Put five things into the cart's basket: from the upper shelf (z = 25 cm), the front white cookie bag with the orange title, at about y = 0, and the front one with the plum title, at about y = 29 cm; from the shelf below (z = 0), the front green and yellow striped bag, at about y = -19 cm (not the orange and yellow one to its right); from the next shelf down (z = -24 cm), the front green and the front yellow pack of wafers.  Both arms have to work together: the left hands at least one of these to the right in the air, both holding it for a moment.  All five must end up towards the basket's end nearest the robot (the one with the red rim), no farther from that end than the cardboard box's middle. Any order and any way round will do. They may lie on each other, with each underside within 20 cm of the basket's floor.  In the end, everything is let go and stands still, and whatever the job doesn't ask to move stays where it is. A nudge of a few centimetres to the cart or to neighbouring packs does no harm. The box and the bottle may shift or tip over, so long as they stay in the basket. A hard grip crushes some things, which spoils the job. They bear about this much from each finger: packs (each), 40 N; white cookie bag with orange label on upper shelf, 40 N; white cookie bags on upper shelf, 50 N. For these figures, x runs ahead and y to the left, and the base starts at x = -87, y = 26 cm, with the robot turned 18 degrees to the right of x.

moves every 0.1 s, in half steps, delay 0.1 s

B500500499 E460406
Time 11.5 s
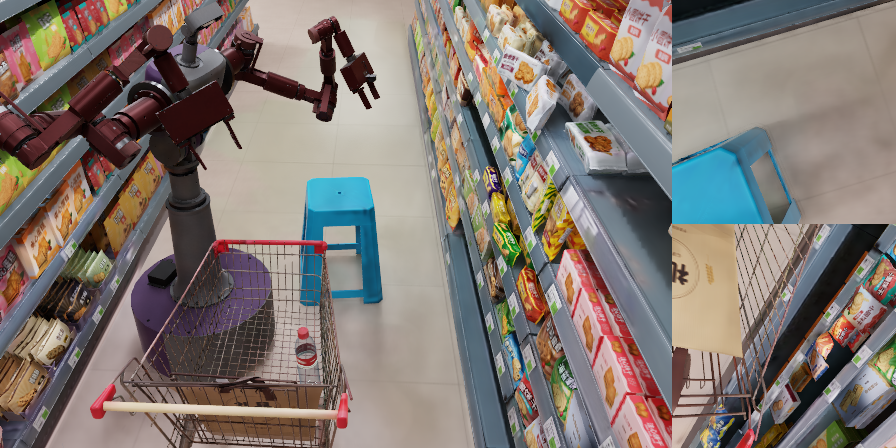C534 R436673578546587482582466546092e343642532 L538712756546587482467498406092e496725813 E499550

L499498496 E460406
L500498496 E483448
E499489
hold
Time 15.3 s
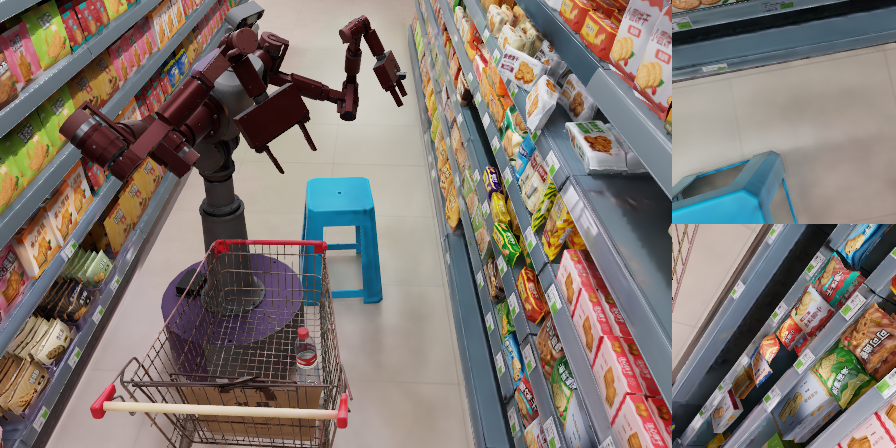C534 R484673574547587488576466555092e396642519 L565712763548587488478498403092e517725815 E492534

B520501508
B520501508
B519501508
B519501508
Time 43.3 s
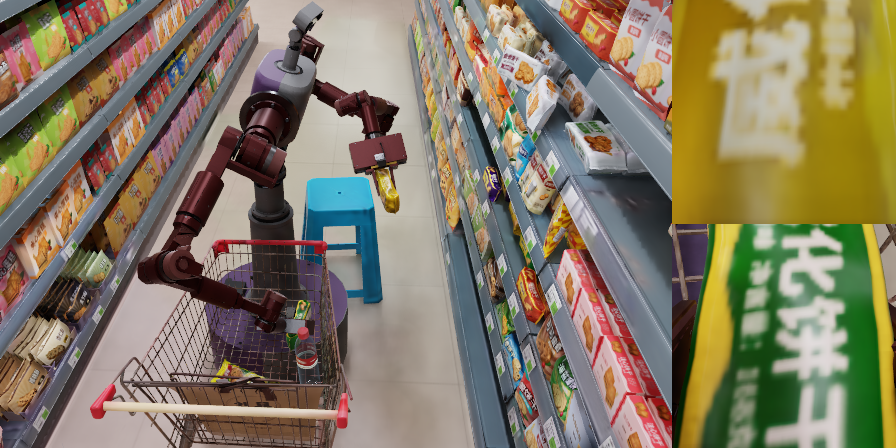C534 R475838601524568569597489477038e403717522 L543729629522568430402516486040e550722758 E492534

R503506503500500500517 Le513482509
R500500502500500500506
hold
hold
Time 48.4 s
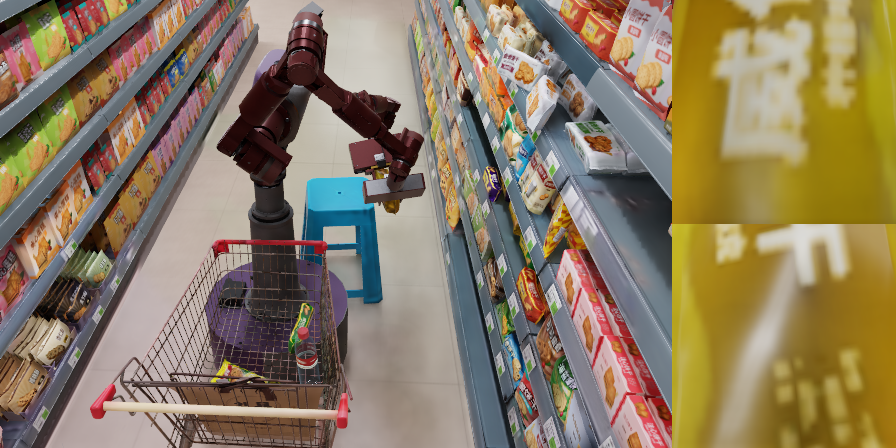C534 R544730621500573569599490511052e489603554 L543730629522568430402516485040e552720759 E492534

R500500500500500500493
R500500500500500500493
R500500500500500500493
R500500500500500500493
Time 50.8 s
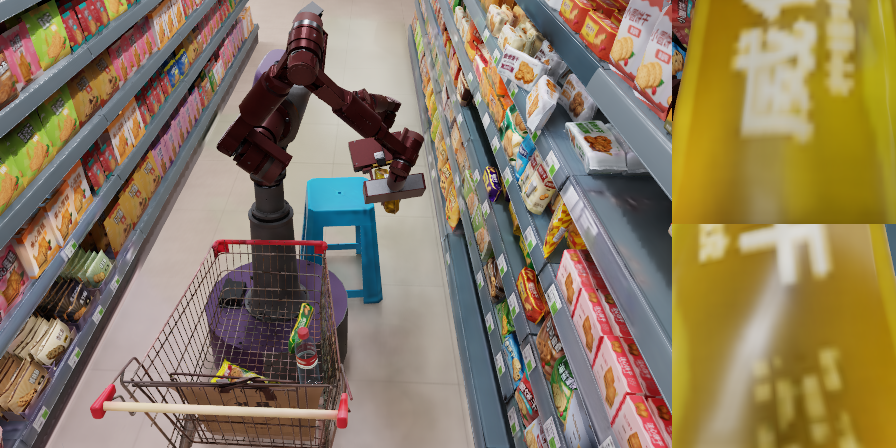C534 R545730620500573569599490511039e489603554 L543728631522568430402516486054e552719760 E492534

R466504479504502501500 L493454541
R454504470509504502500 L506436550e525458527
R444506464510502500500 L516420558499498496500e528448532
R425512452514502499500 L540408567499498488500
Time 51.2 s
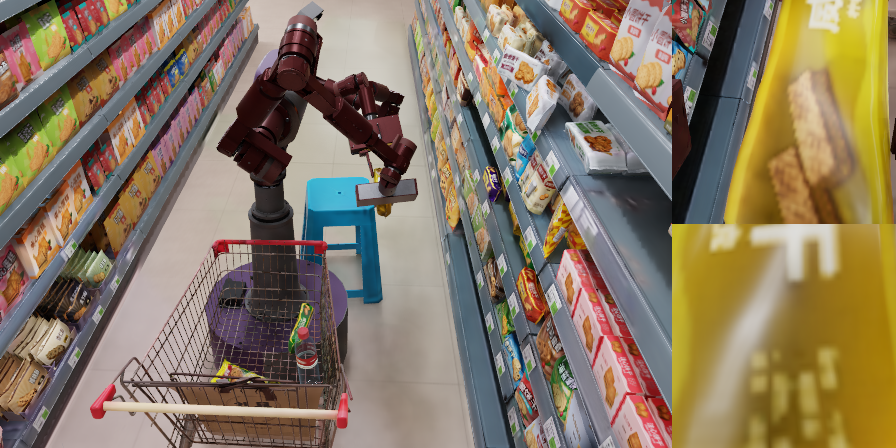C534 R538731616501570572599490507039e483605547 L541716640521568429402516486055e556714765 E492534

R403518445517504502500 L560406570499496486500
R398524442519508504500e430532430 L565406567496496484507
R391528439521506503500e432536436 L570410564496494482507
R390536442519506504500 L572410563498492484500
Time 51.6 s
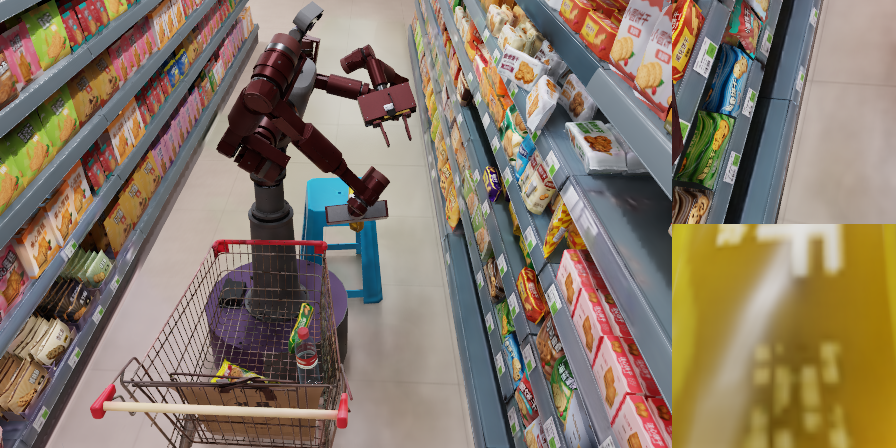C534 R517736604502561580599491505039e470611533 L554697654530564429405526483061e561703774 E492534

R389542446519508502500 L572410563498494484500e510466535
R390552452519508502500 L574410563496494484500e508470535
R391562458519506502500e468568444 L574412563497492486500
R396572467517504504500e485576446 L572408563498490484500
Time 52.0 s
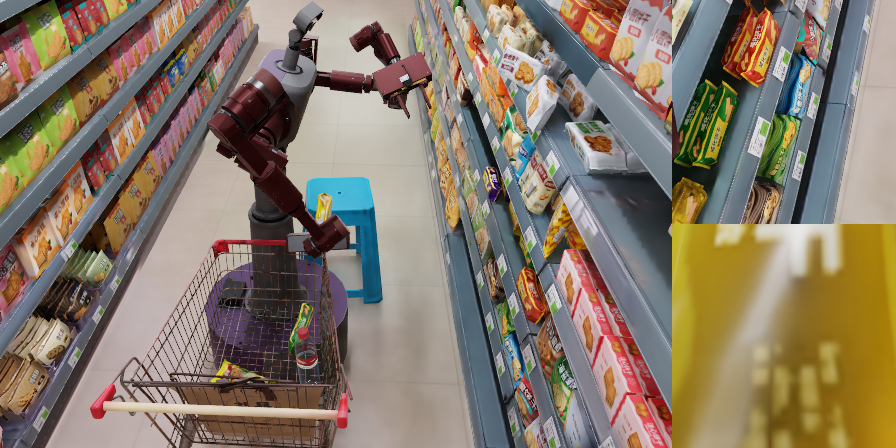C534 R493745593505549587600491499039e456624519 L569678667541559430409536478062e563696783 E492534

R397580473514504505500 L572410563498490484500
R404590486509502504500 L573410563497492486500
R410600495507500504500 L573410565497492486500
R416606499503500503500 L571410565496492484500e499468529
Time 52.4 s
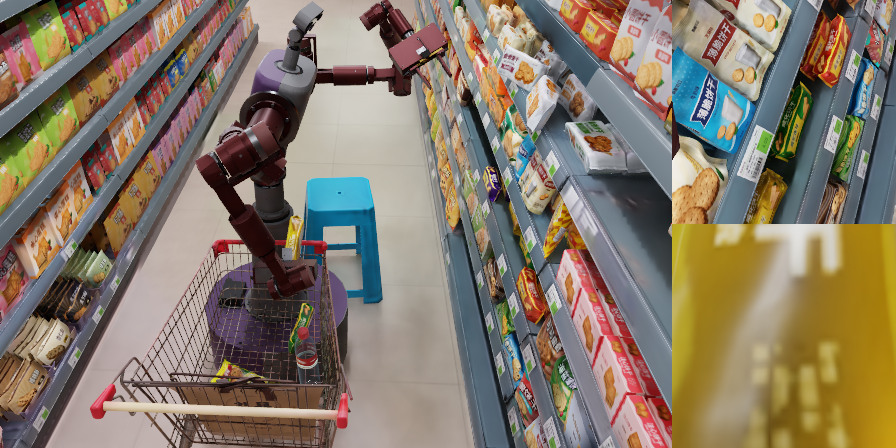C534 R473764588505542591600494497039e449642508 L585659681551553432415546472062e564686791 E492534

R418608503497500505500e445600476 L571410565496490484500e498470527
R420608500485496508500e460570489 L571412565497490486500
R415606498474494512500 L571410565497490486500
R428606499466494512500 L563420559497492488500
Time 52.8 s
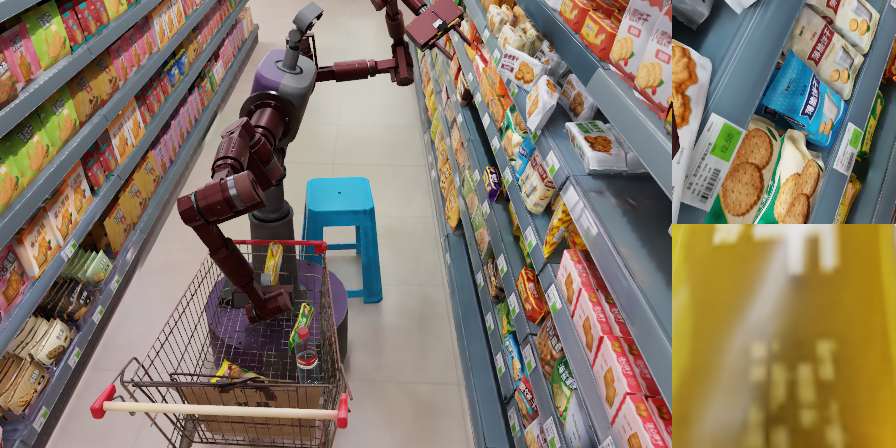C534 R455787587501549587600498500039e437662504 L600641694560546435423553466062e564680797 E492534

R439604502464494513500 L554430553497492488500
R458604512475496508500 L540446540498494492500
R474608521484496502500 L532458530499496494500
R493614530491498498500 L516478515
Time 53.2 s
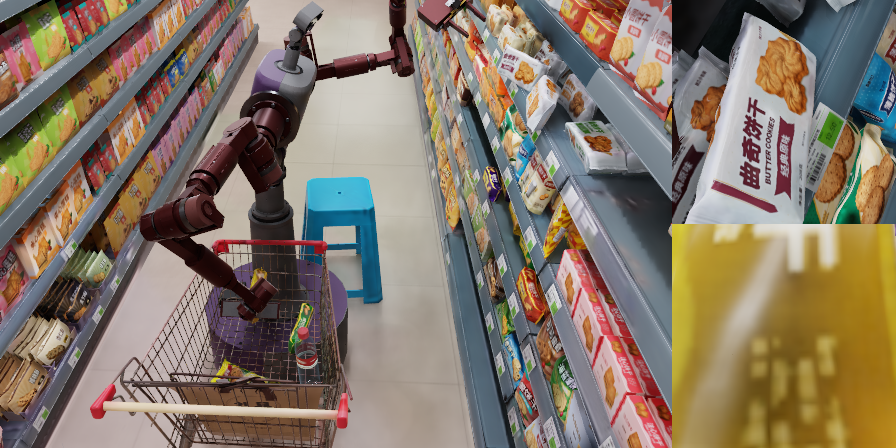C534 R443806587492565576600509503039e417674508 L610629704567541438428558461062e562674802 E492534

R501612529 L505494505
R504600526
R503588522
R502570516
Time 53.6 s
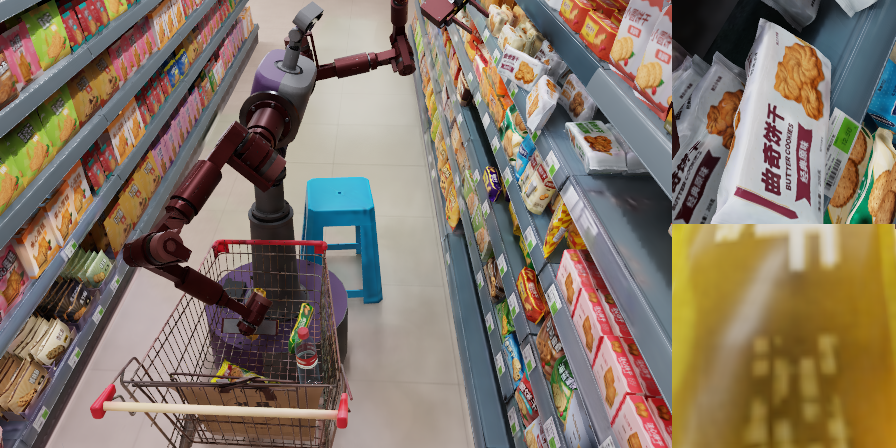C534 R441831593492568573600508503039e397704521 L612626705567540437429558461062e563673801 E492534

R503556512
R503530505500500500516
R503508503500500500516e505504497
R500500502500500500506e504496493
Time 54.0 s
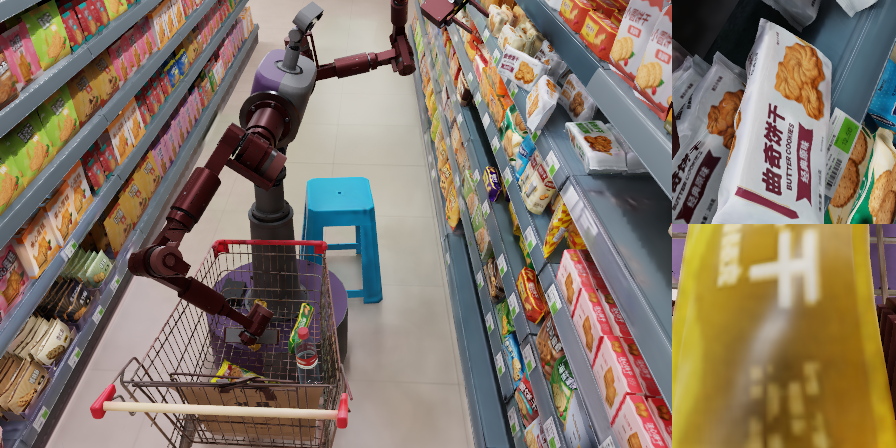C534 R441841595492568573600508503051e396715526 L612626705567540437429558461062e563673801 E492534

hold
hold
hold
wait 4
L512514497494502508530
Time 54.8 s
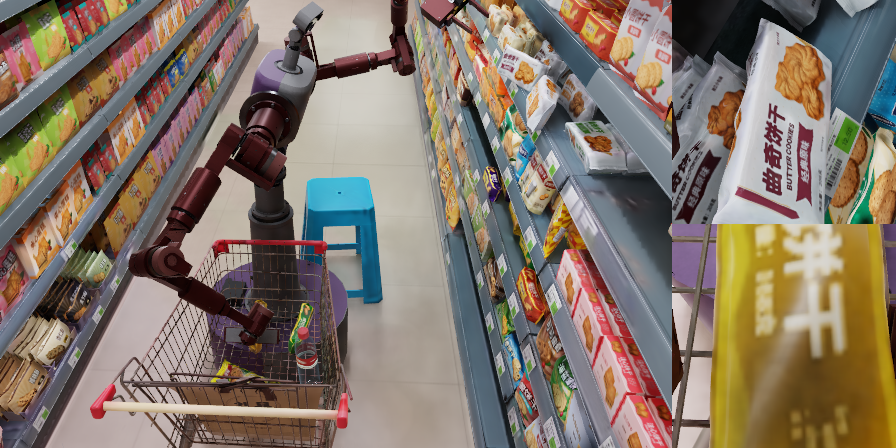C534 R441841595492568573600508503054e397714525 L612626705567540437429558461062e563673801 E492534

L523526494486504518530
L539542491478506528510
L547550489473506533500
L553552487472506536500
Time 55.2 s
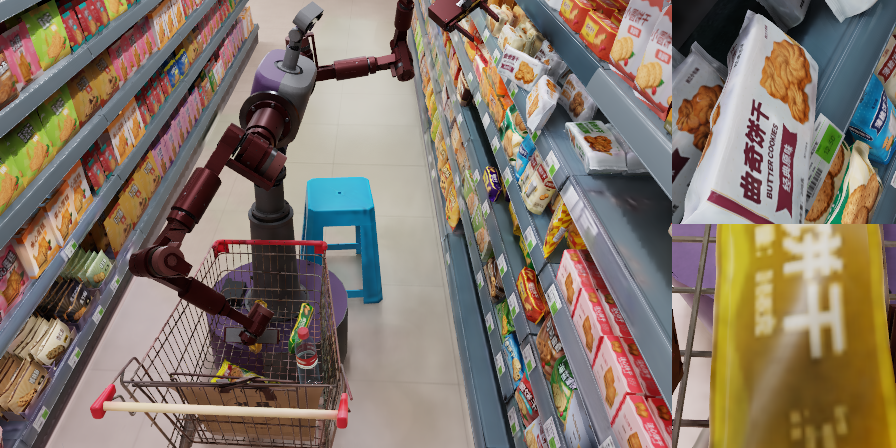C534 R441841595492568573600508503054e397714525 L618632704560540431421543457092e563680801 E492534

L556548485472508536500
L564532476475508533500
L571514469478506530500
L565510472486504526500
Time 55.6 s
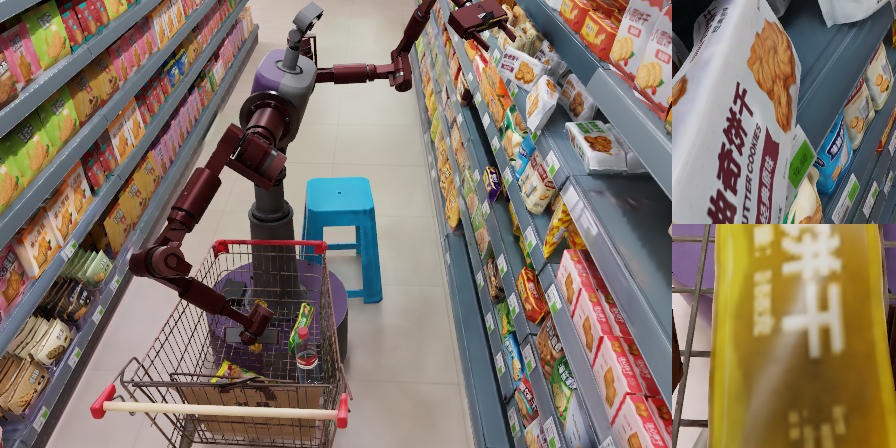C534 R441841595492568573600508503054e397714525 L632641700546539420411513455092e564687797 E492534

L560514477495504522500
L545524489508502517500
L531534499519500512500
L521534503521500509500
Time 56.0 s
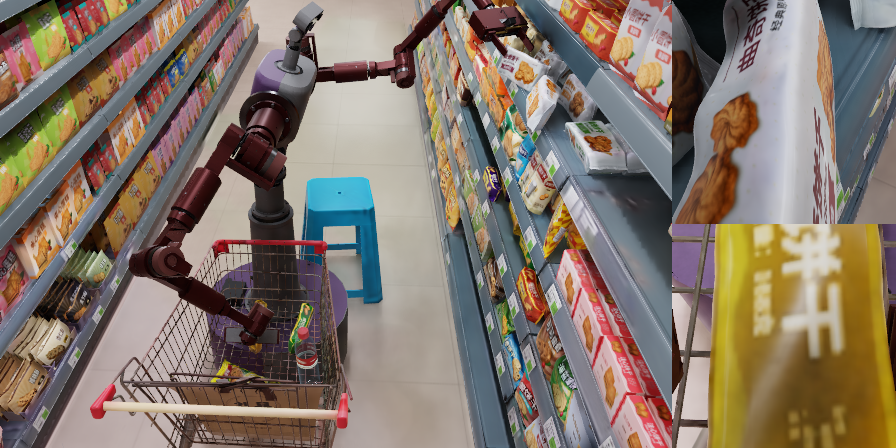C534 R441841595492568573600508503054e397714525 L643645697539544419410499457092e565682790 E492534

L517532502521500509500
L510524500519500510500
L503518497516500508500
L500516498516500506500
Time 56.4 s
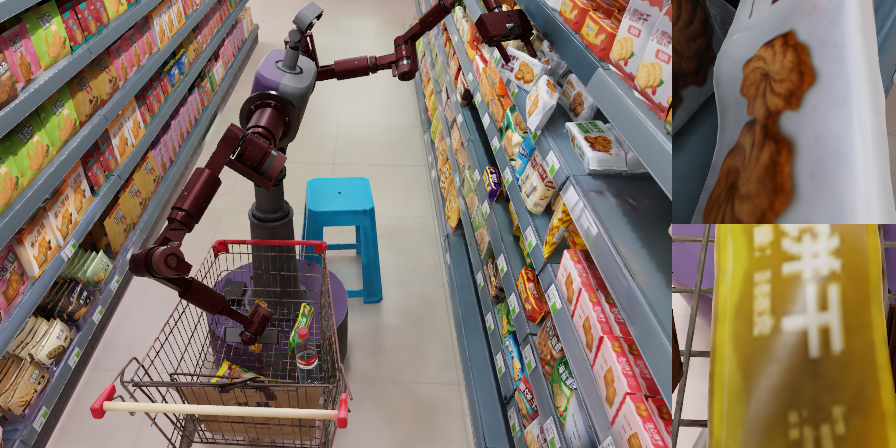C534 R441841595492568573600508503054e397714525 L646652698534559427410499457092e564671784 E492534

L500516498516500508500
L501514498516500508495
L499512496516500506495
L499506496509500502493
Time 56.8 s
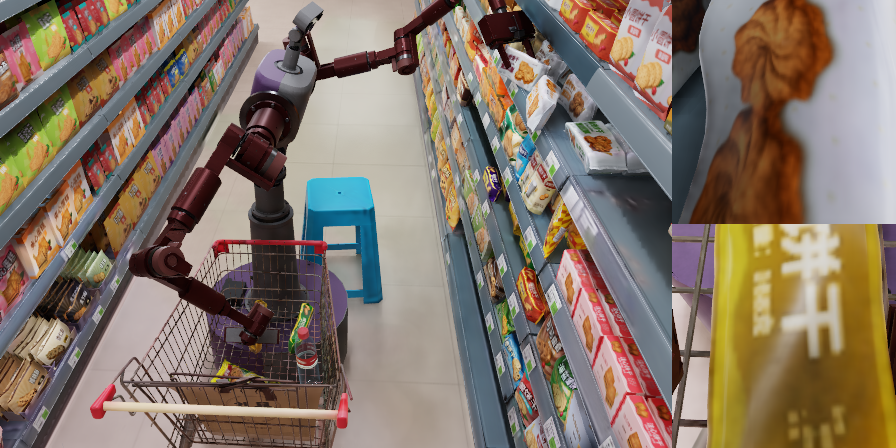C534 R441841595492568573600508503054e397714525 L647656698531570435410499457088e563664779 E492534

L500500498502500500493
L500500500500500500493
L500500500500500500493
L500500500500500500493
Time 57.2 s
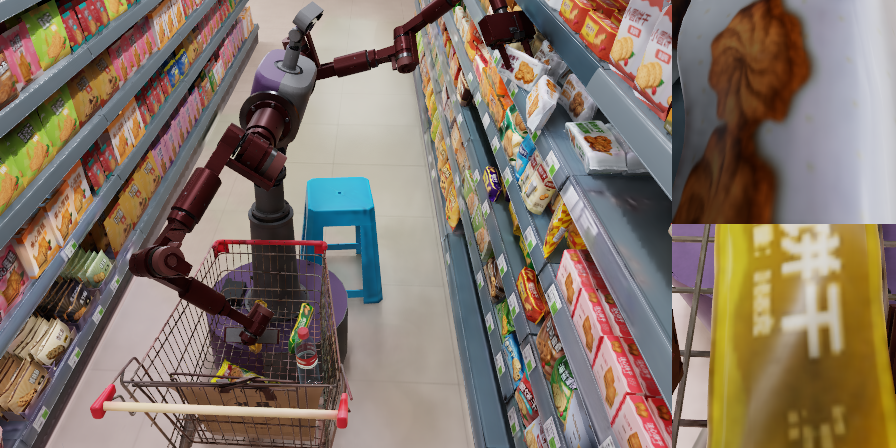C534 R441841595492568573600508503054e397714525 L646656697530571437410500457080e563661777 E492534

L500500500500500500493
L500500500500500500493
L500500500500500500493
L500500500500500500493
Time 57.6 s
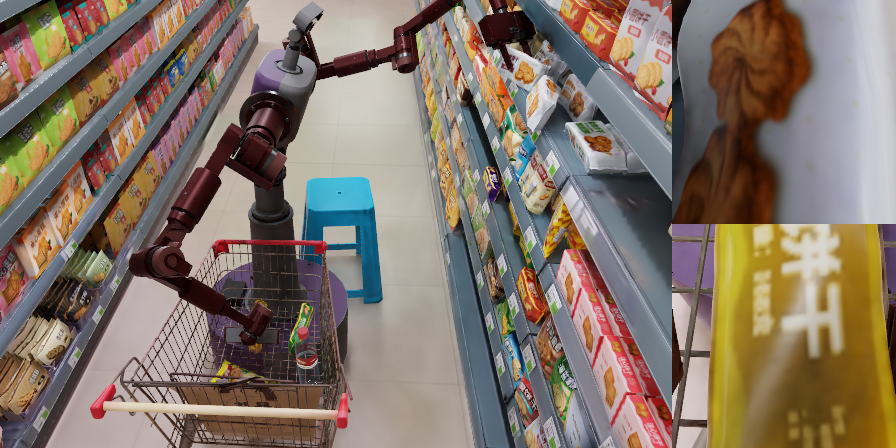C534 R441841595492568573600508503054e397714525 L646656697530571437410500457069e563661777 E492534

L500500500500500500493
L500500500500500500493
L500500500500500500493
L500500500500500500493
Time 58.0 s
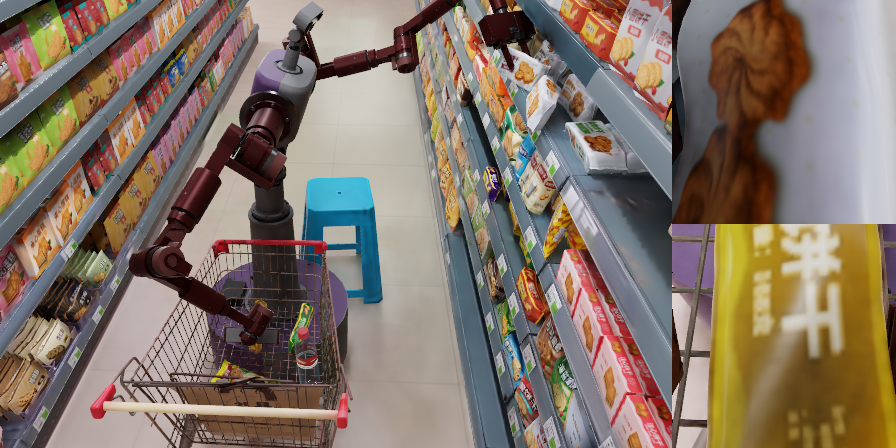C534 R441841595492568573600508503054e397714525 L646656697530571437410500457059e563661777 E492534

L500500500500500500493
L500500500500500500493
L500500500500500500493
L500500500500500500493
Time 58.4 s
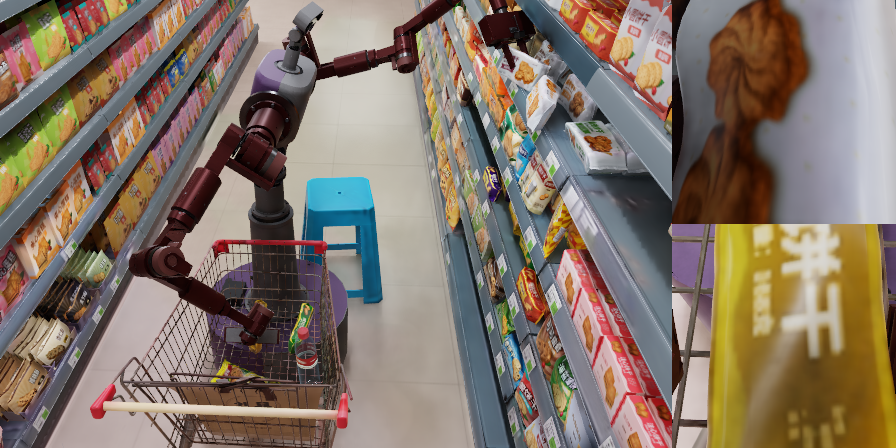C534 R441841595492568573600508503054e397714525 L646656697530571437410500457051e563661777 E492534

L498500500500500500493
L500500500500500500493
L500500500500500500493
L500498500500500500493
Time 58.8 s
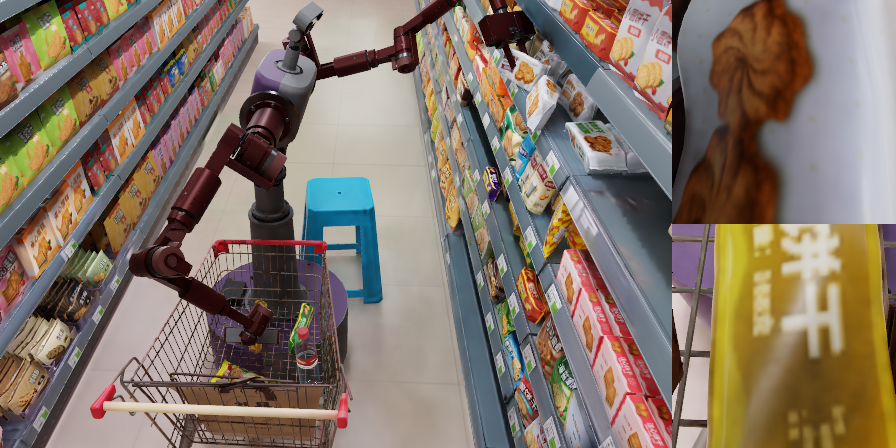C534 R441841595492568573600508503054e397714525 L646656697530571437410500457044e563662777 E492534

L500500500500500500495
L500500500500500500495
L498494500499500502504
L498492500499500506500
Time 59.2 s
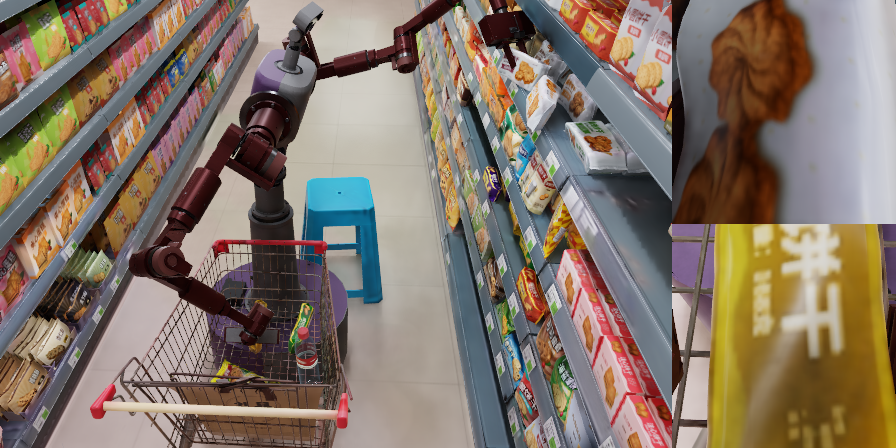C534 R441841595492568573600508503054e397714525 L646656697530571436410499457044e563661777 E492534

L496490501500500508500
L494488499501500506500
L496494499501500504504
hold
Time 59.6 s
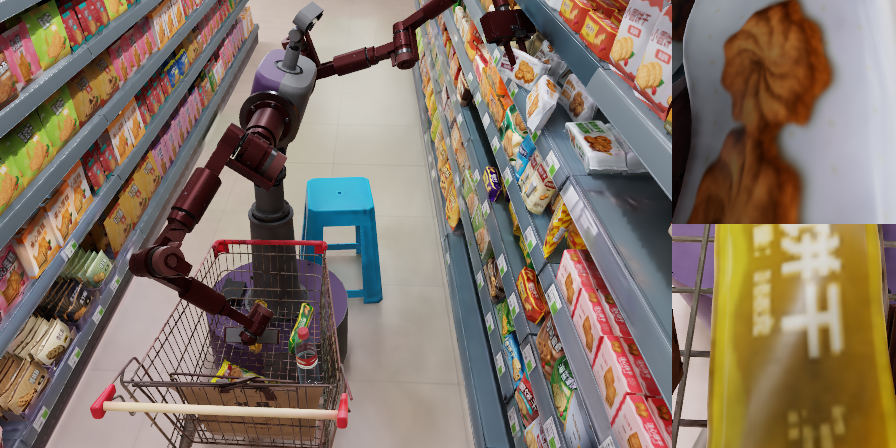C534 R441841595492568573600508503054e397714525 L646655698527573437410495456042e562657775 E492534

hold
L500498500500500500504
hold
hold
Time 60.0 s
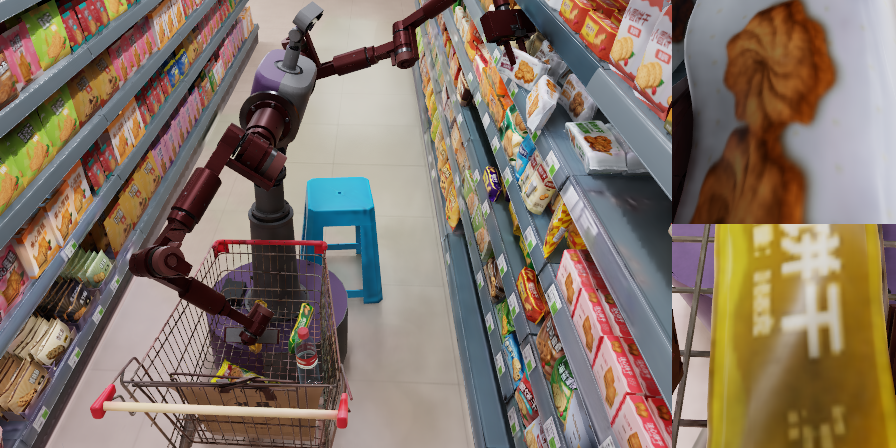C534 R441841595492568573600508503054e397714525 L646654698526573437410495456041e562657774 E492534

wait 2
R500482498 L482498500
R501464496 L465498500
R498446492 L447498502500502502500
R500434490 L435498505501500506500
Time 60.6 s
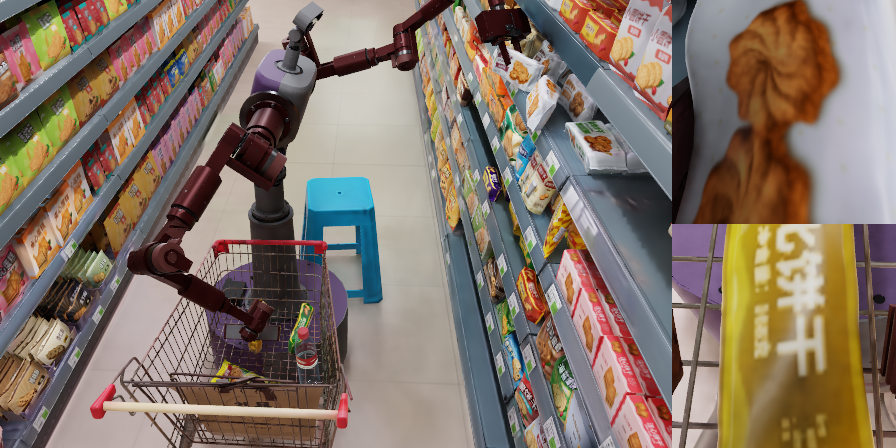C534 R441837595492568573600508503054e397711523 L641654696526573437410495457040e562659776 E492534

R501412485500498500500 L413498506
R505394485500496502500 L393500507
R508380484505490505538 L383510499500506500500
R513372485510484506538 L376520489501510498504
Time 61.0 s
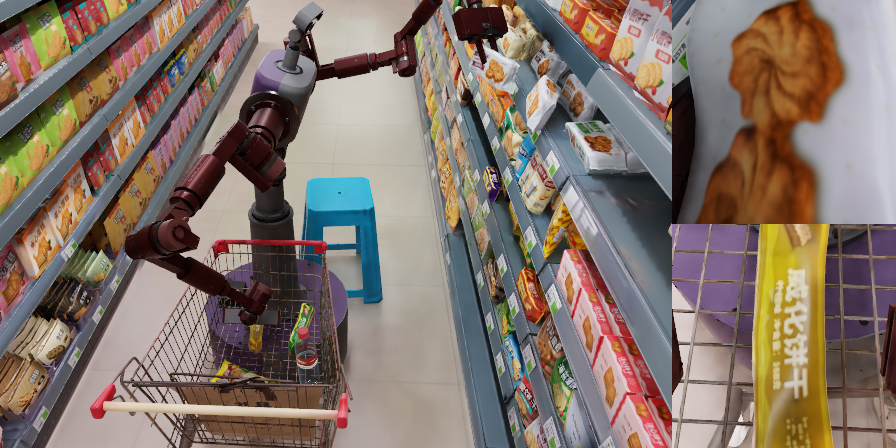C534 R443816592491567574600508505064e406689513 L620654697523574437410493458040e564669784 E492534

R526372490513478511517 L390546463505514495500
R536374495516472515500 L405566440507518494500
R553378498514476509500 L421580428505514495500
R561382498512482505500 L428584422502510491500
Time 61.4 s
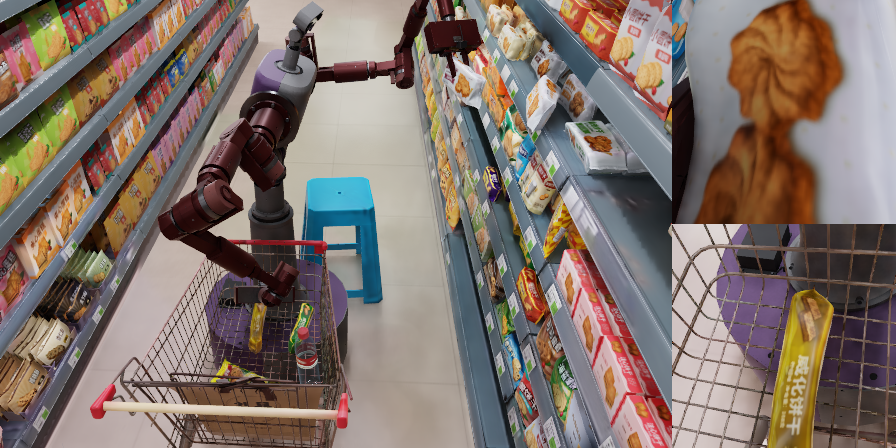C534 R449789591474557578597514522092e431666504 L598664689520575437406497466040e565681784 E492534

R568386494507488503500 L432588420500508492500e493578461
R572388493504494499500 L432588420499510494500e490576457
R579392494e554390539 L430588420499510494500
R581394495501500496500e546390547 L432586421499508494500
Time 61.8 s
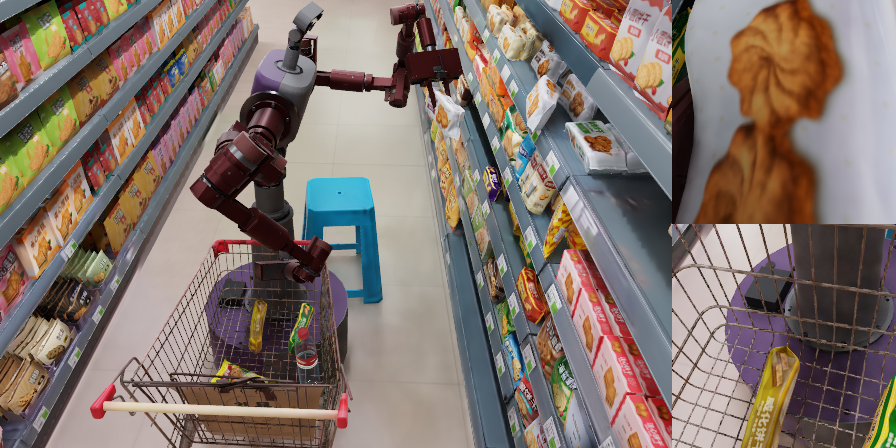C534 R462767590467553578594515529092e447649506 L585679674520574436404502472040e563694778 E492534

R583396497499502494500 L432586420499508494500
R588400500496504493500 L432586419498508492500
R594404505494504491500e506418554 L432586419498510492500
R598408508493506489500e513422556 L432586421499510494500
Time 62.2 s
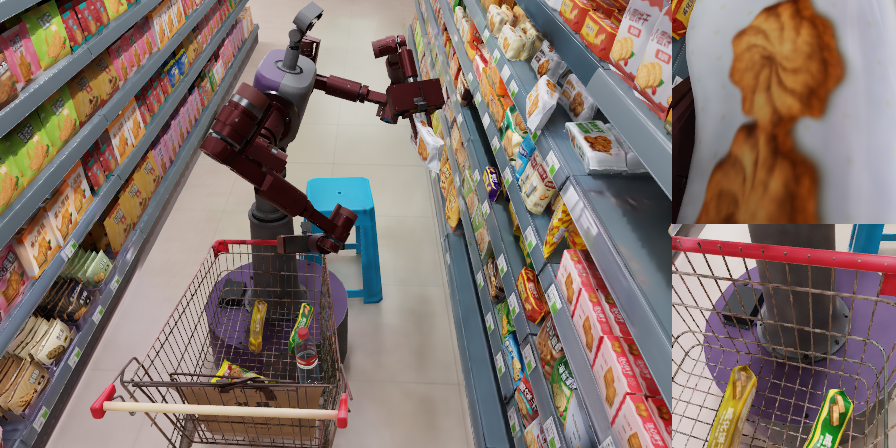C534 R482743590471555579596511527092e452628516 L570700655521572434403508478040e559708770 E492534

R600414513491506490500 L432584421499508494500e481534472
R603418519491506488500 L432584421499508494500e483526473
R608424522491506488500 L441572434499508494500
R611428525491508488500e532446558 L449562442499506494500
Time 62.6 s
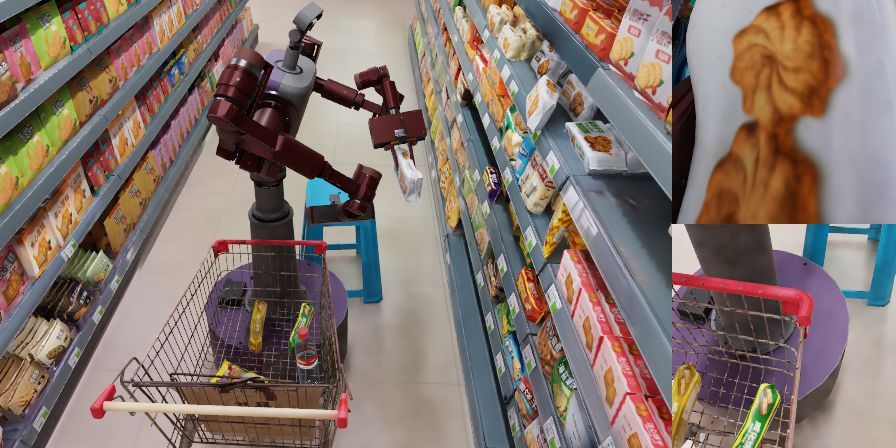C534 R504725593480561577598505522092e455615527 L556717639520571432402512484040e555716763 E492534

R613436533490508486500e542446564 L460550452499504496500
R614444537489508486500 L464544459499504496500e494502485
R615458545489508486500 L480524478e506486499
R617472552489508486500 L497506495
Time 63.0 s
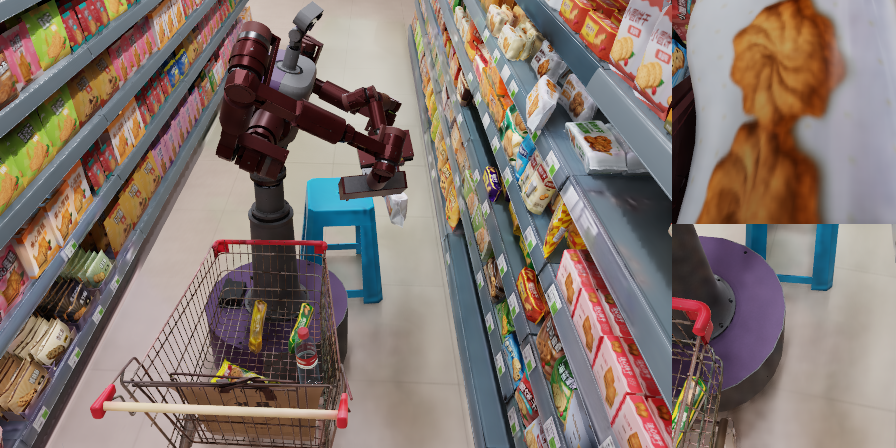C534 R528712600492568573599496515092e463605538 L547727629519570431402515488040e552719759 E492534

R593514562491506490500
R567550566494504491500e581492548
R534566558495502497500e574500536 Le513480509
R513568548 Le515474511
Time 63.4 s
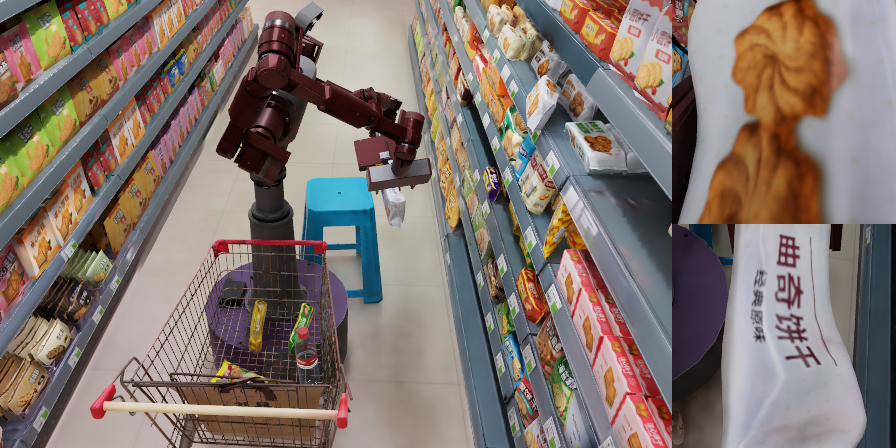C534 R546714611500572569599489511092e475602547 L546728629519570431402516488040e553718759 E492534

R502556536
R499544529
R499524515
R499508504 Le508484506
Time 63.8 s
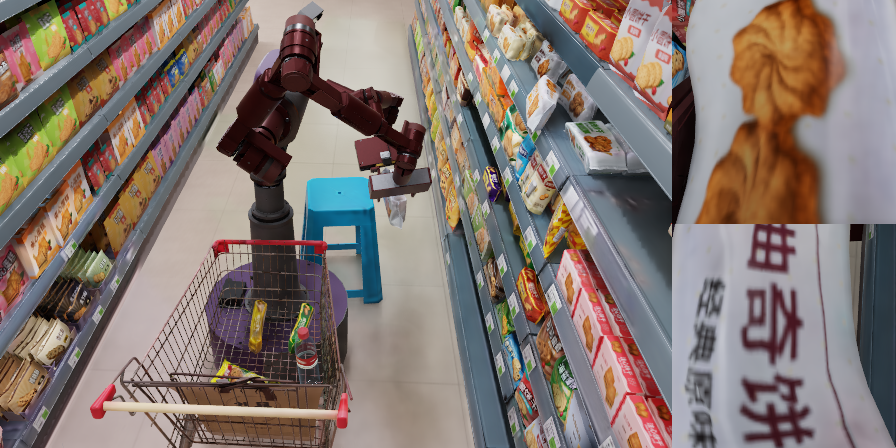C534 R548726619500573568599489511092e486605550 L547727629520570431402516488039e554715760 E492534

Le508486506
hold
hold
R500500500500500498495
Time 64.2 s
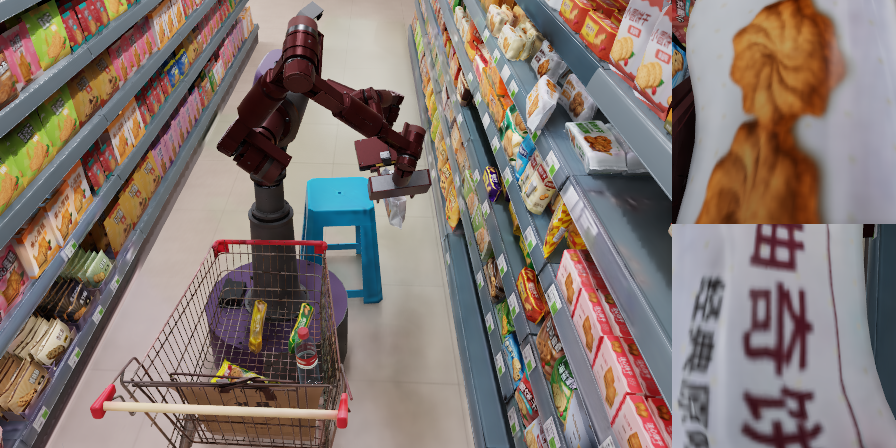C534 R548727620500573568599490511092e487605550 L547728629520570431402516488039e555714760 E492534

R500500500500500498495
R500500500500500500493
R500500500500500500493
R500500500500500500493
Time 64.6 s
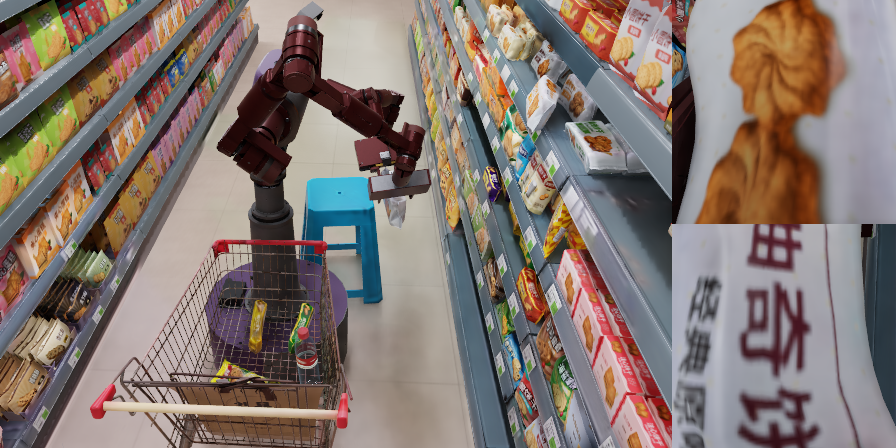C534 R548727620500573568599490511084e487605550 L547728629519570431402516488039e555714760 E492534

R500500500500500500493
R500500500500500500493
R500500500500500500493
R500500500500500500493
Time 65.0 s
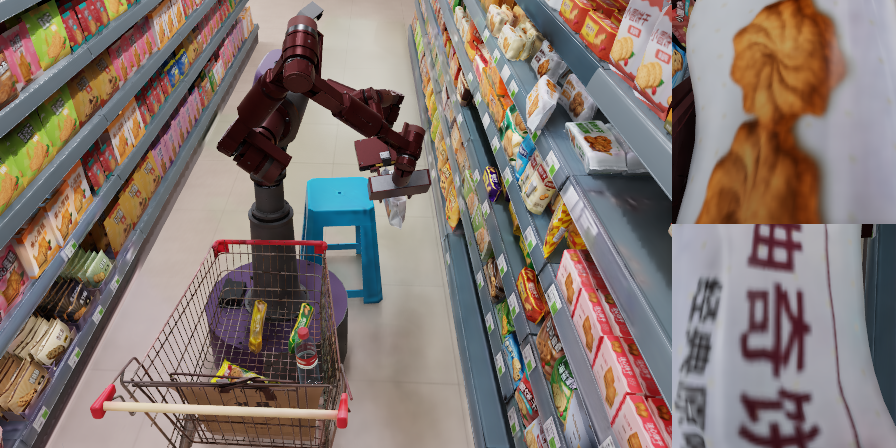C534 R548727620500573568599490511075e487605550 L547728629519570431402516488039e555713760 E492534

R500500500500500500493
R500500500500500500493
R500500500500500500493
R500500500500500500493
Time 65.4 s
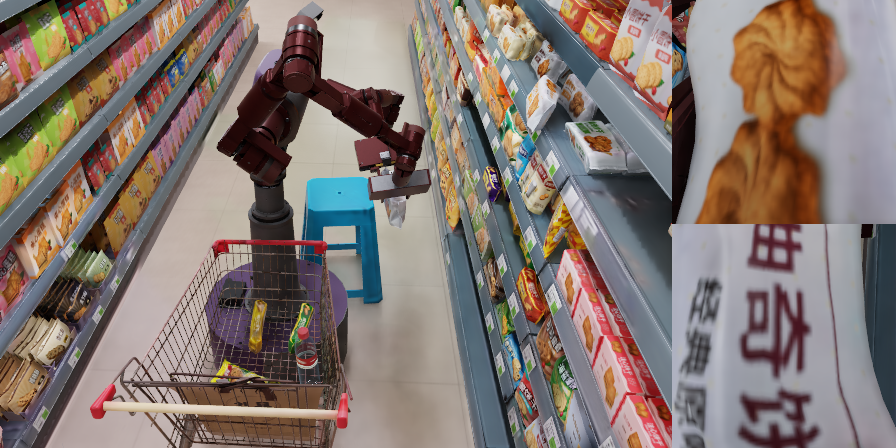C534 R548727620500573568599490511065e487605550 L547728629519570431402516488039e555713760 E492534

R500500500500500500493
R500500500500500500493
R500500500500500500493
R500500500500500500493
